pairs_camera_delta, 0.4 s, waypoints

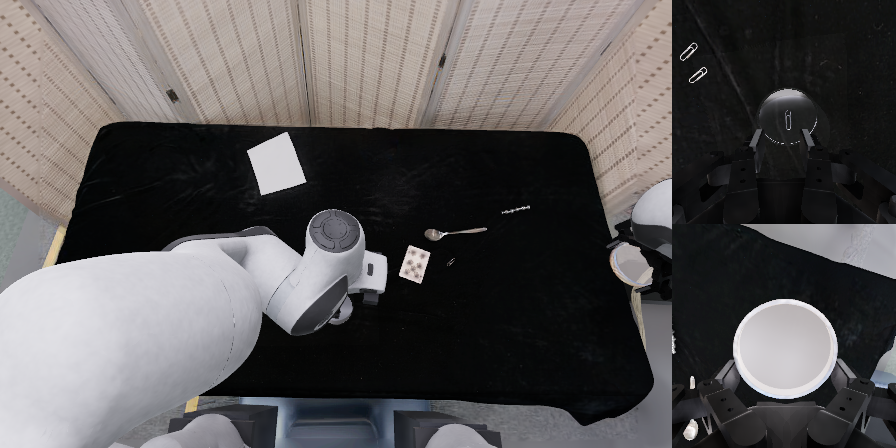R 547 80 677, 1 41 91, 28 87 -40, 81. L 2 152 777, 1 44 90, -13 89 -43, 32. Camera 861, -1 -41 -91

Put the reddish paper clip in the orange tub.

R: grip=-39 | L: position x=-170 y=-45 z=+10 rotation rx=+1.6 ry=+7.6 rz=+16.4 grip=+1
